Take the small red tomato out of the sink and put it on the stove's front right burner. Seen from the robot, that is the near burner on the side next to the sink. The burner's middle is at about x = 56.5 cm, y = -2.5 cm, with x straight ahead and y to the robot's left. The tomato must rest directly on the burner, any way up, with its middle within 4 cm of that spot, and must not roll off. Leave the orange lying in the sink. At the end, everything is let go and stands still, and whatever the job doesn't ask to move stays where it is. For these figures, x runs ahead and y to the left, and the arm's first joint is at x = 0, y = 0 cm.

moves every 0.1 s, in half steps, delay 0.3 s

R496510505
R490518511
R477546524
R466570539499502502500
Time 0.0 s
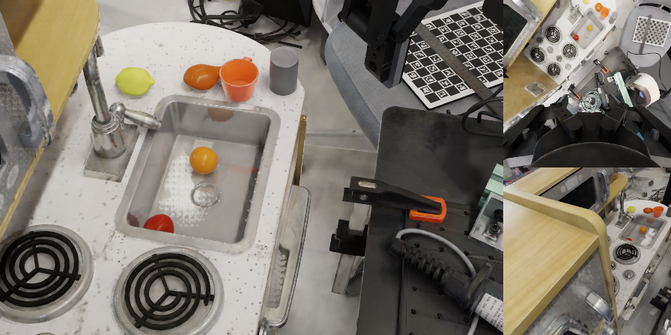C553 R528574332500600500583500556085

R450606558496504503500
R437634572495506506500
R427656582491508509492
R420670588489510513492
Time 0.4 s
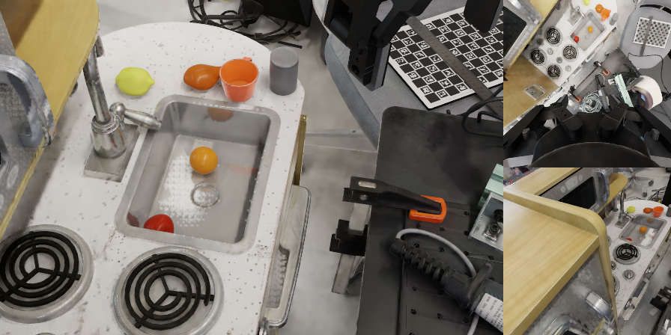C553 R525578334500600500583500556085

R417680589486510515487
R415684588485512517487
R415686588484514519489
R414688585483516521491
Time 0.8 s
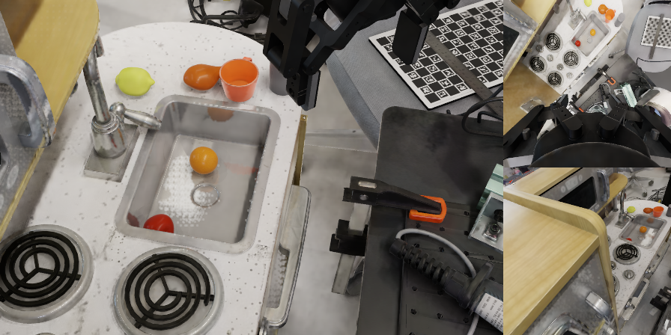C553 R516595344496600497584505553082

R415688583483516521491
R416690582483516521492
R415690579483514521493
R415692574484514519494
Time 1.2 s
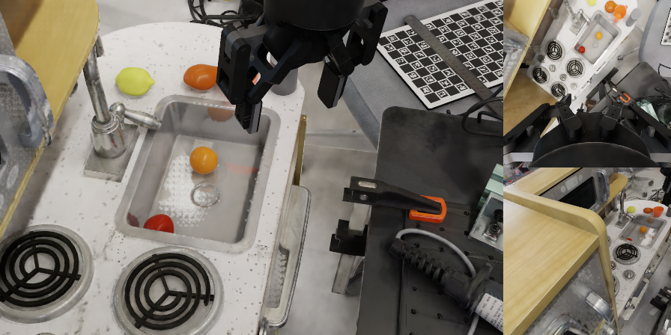C553 R505617355487599492586515548070

R414694572485512517500
R415694570487512514500
R415696566490510511500
R415698561492508507500
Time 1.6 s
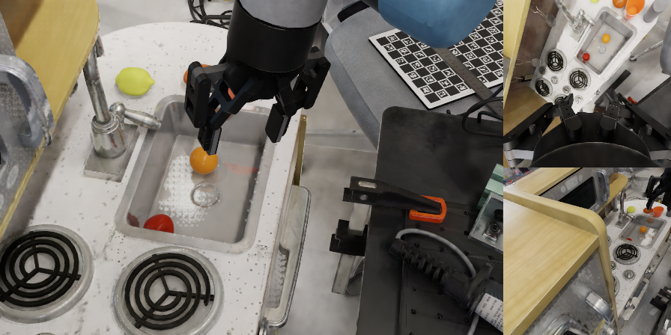C553 R494639365478597486587526541063

R420690550495504506500
R425682541
R437660529
R446640520
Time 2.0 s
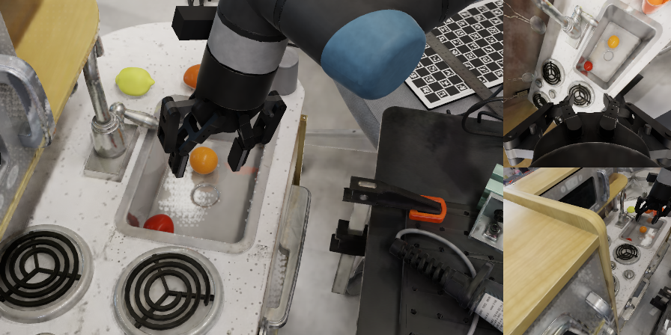C553 R484662373473595483587532537062

R459608511
R471582506
R482552500
R490532497
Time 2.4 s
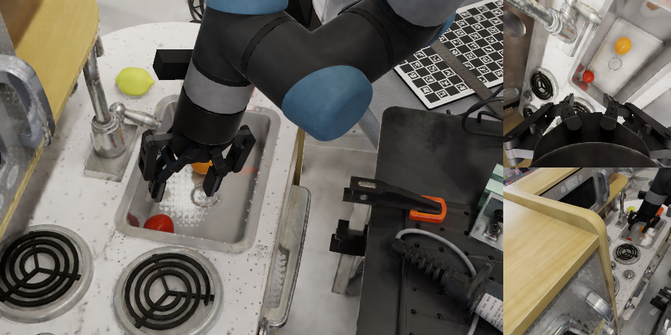C553 R475682378471594483587533536062

R495518497
R497510496
R499506497
R500504496
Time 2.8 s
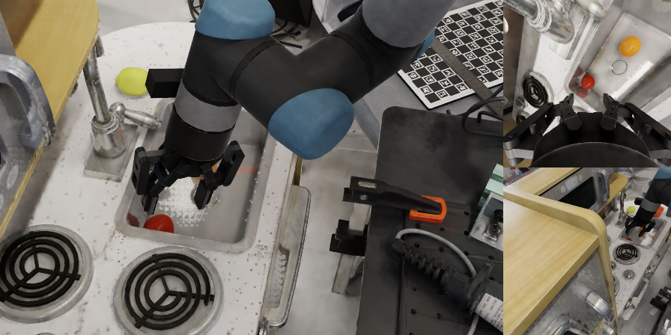C553 R473689379471594482587534536062

hold
hold
hold
hold
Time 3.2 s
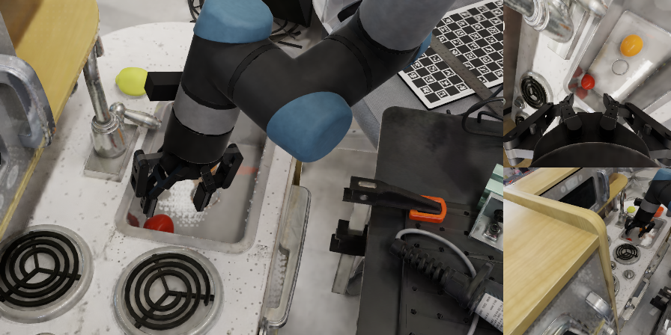C553 R472690379471594482587534536062

hold
R497508507
R490518511
R481534517
R473550523
R478558518
R482564514
R491562509
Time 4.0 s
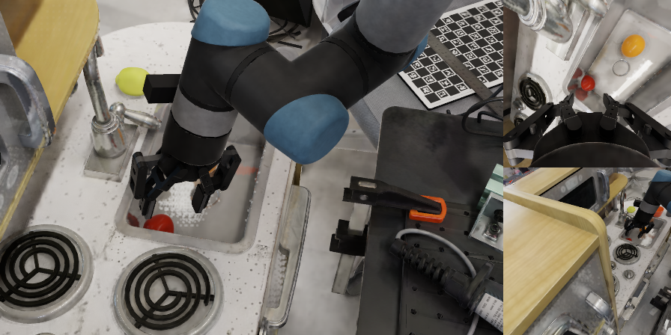C553 R471692379471594482587534536062

R497558505
R503550504
R505542503
R505532503
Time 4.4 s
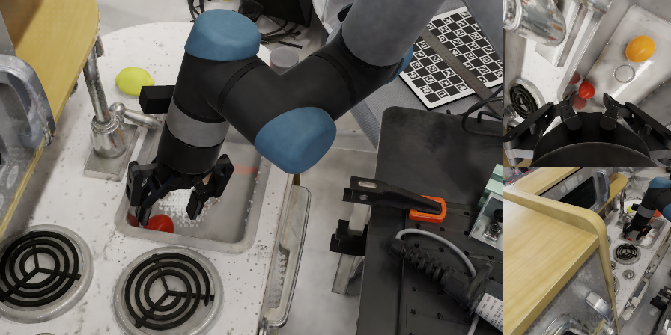C553 R469699381471594482587534536062

R505524504
R502516505
R502510505
R502506505
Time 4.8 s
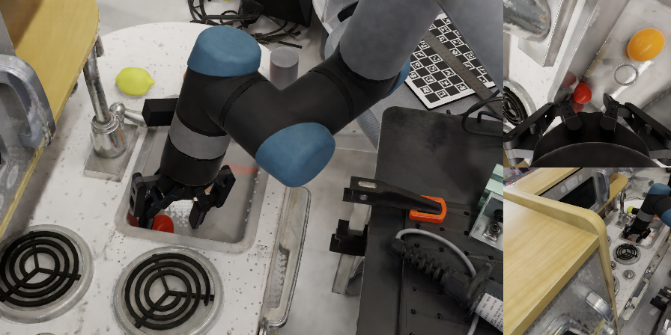C553 R470705381471594482587534536062

R500502504
R500502504
R500500504
R500500504
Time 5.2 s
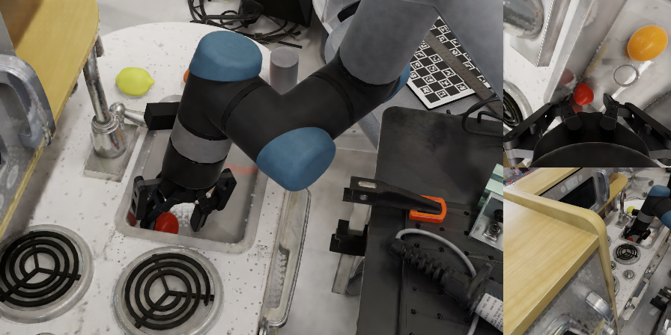C553 R470706381471594482587534536062

hold
hold
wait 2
R500500500500500500460
R500500500500500500460
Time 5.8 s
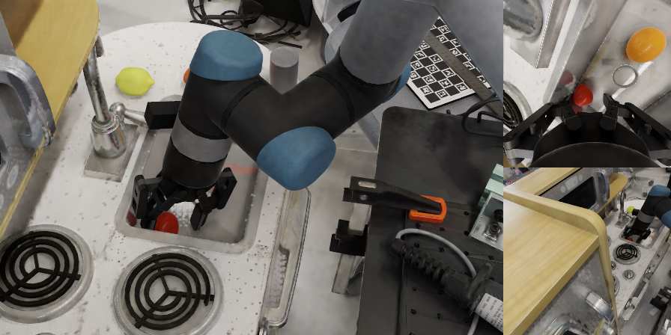C553 R470706381471594482587534536062

R500498500500500500460
hold
R501498498500500500460
R501498498501500498462
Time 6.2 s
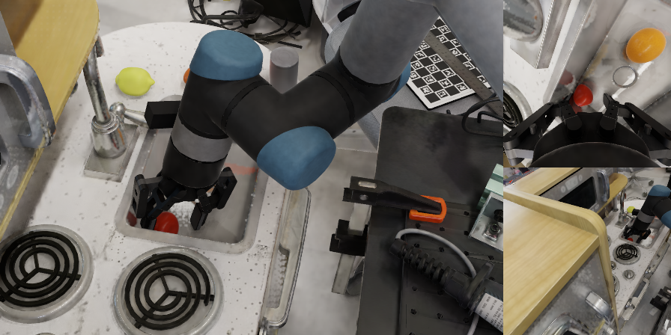C553 R470706381471594482587534536056

R501498498501500498464
R501498498501500498464
R504488500500500500464
R508476502
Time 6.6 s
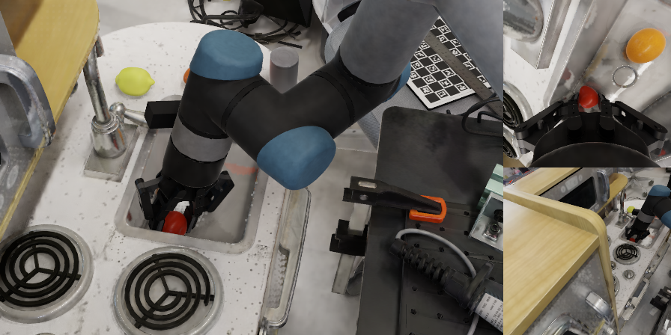C553 R470706381471594482587534536036

R515444501
R521414501
R527376480505502489490
R532348462511502481490
R529348427521502466490
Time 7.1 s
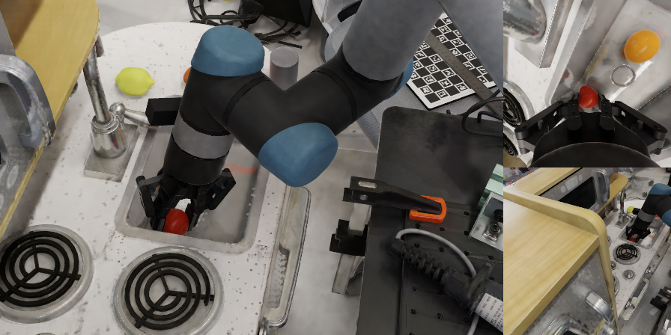C553 R471704382471594482587533536036

R522354400530502452490
R513384377530502452490
R504410364529500454490
R496448365520500468490
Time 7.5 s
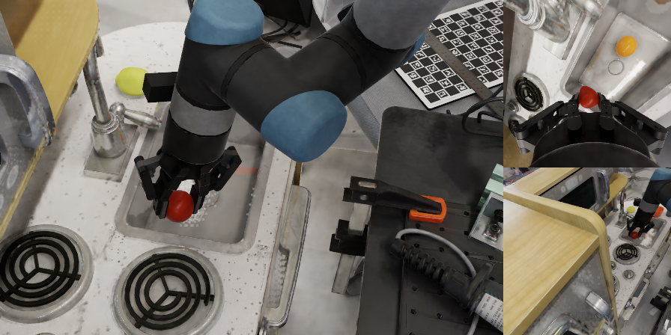C553 R474688378478597486590526536036

R492476370515500478490
R491508389508500488490
R492530407505500494490
R493542432
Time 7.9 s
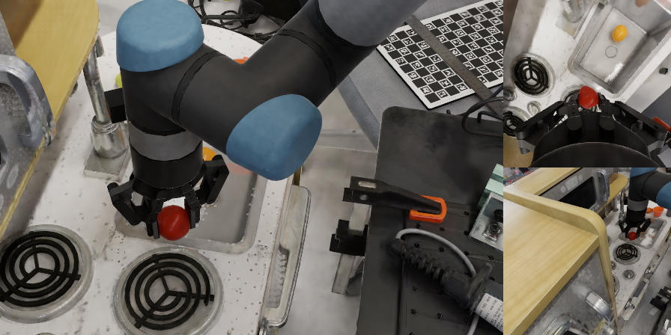C553 R474677363496600497593504538036

R497548452
R500544469
R501536480
R501524489
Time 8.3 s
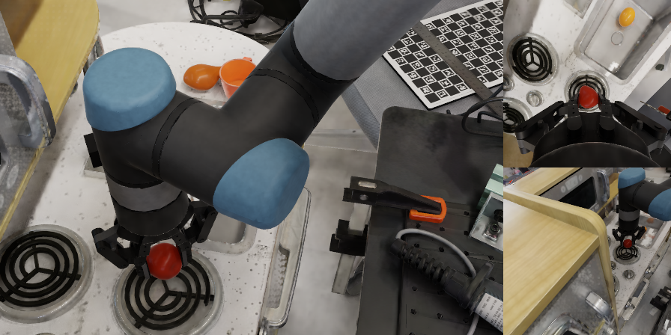C553 R473679351500600500593500538036

R501516494
R502508496
R501504498
hold
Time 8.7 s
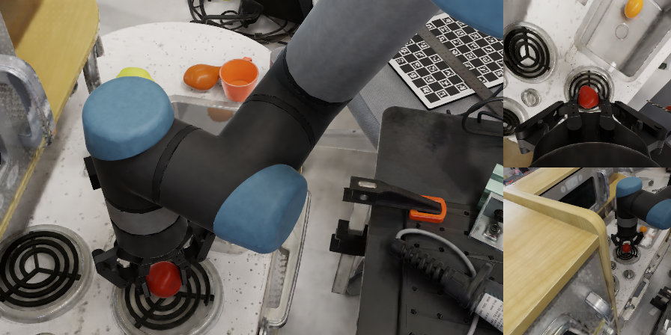C553 R473684349500600500593500538036

hold
hold
R501500498500500500540
R501500498500500500540
R501498498500500500540
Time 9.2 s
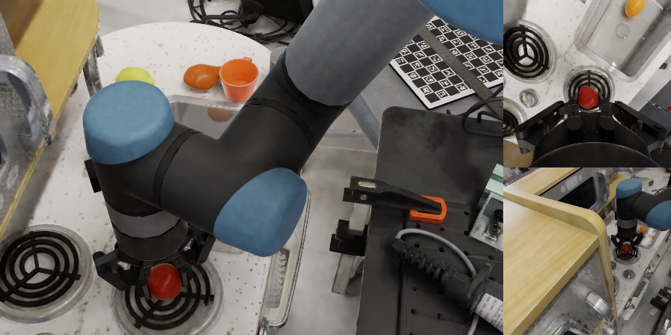C553 R473685349500600500593500538036

R501498498500500500540
R501488498500500500540
R503478499500500500529
R507444499500500500515
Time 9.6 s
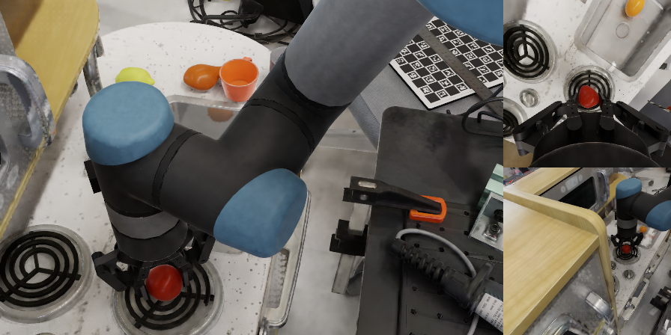C553 R473685348500600500593500538048

R512414497500500500510
R529384494500500500506
R544364492
R554368490
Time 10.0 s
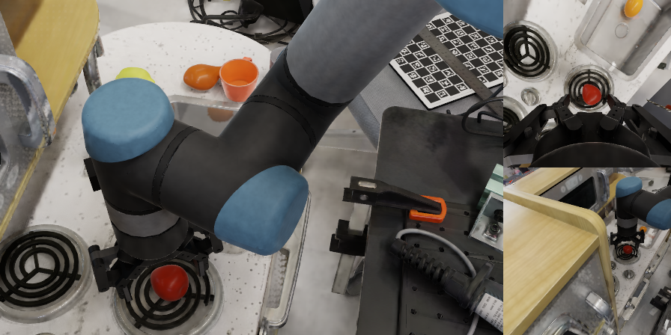C553 R473682348500600500593500538081

R559380488
R554406490
R544430492
R531454495
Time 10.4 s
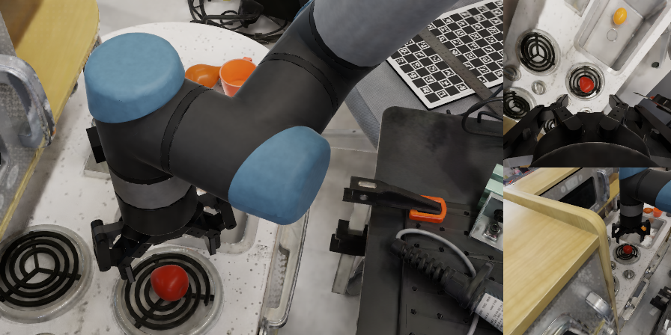C553 R477668347501600500593499538085

R519472498
R511484501
R505490503
R503494504
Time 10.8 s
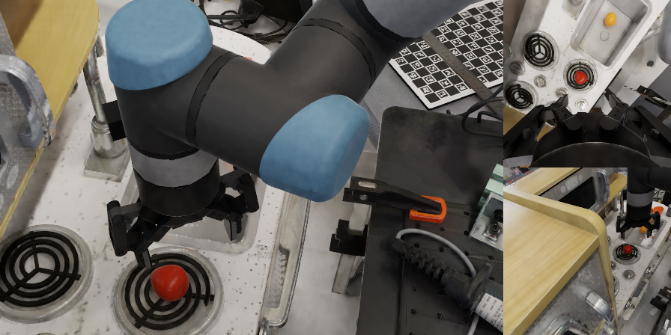C553 R483659346501600500593499538085

R503496504
R501496503
hold
hold
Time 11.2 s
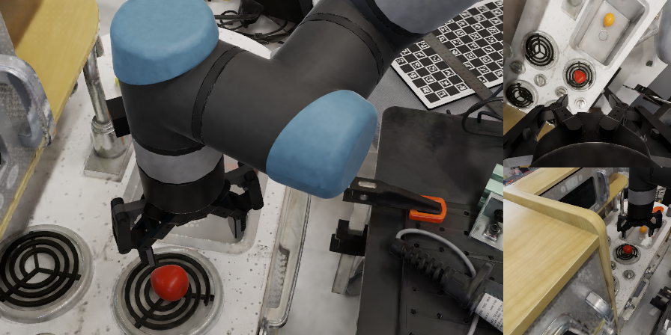C553 R484657346501600500593499538085

hold
hold
hold
hold
